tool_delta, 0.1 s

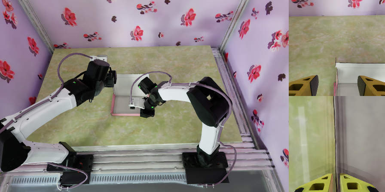R -20 822 420, -41 91 -3, 2 4 100, 6. L -177 607 517, 6 54 84, 100 -3 -5, 48. Camera 848, -1 84 54, 100 1 0

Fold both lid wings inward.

R500500500500500500501 L491500509491454503499
